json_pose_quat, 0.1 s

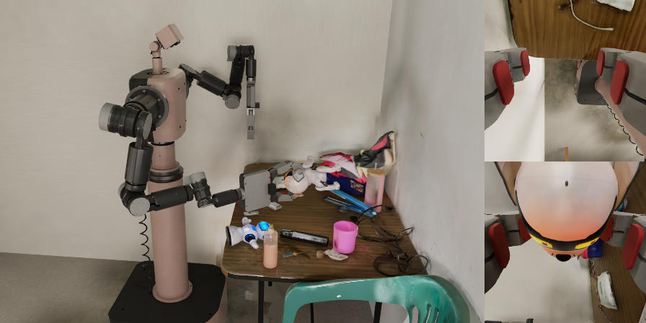R 581 -97 197, 81 59 4, 3 2 -100, 74. L 342 422 218, 0 -1 -100, 4 -100 2, 104. Camera 529 -1776 875, -10 93 -34, 99 10 0
{"right": {"position": [0.581, -0.097, 0.197], "rotation": [0.641, -0.618, 0.316, -0.327], "gripper": 0.074}, "left": {"position": [0.342, 0.422, 0.218], "rotation": [0.007, 1.000, 0.018, 0.002], "gripper": 0.104}}

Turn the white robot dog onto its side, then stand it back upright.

{"right": {"position": [0.579, -0.096, 0.194], "rotation": [0.641, -0.614, 0.319, -0.332], "gripper": 0.026}, "left": {"position": [0.341, 0.424, 0.217], "rotation": [0.007, 1.000, 0.019, 0.002], "gripper": 0.106}}
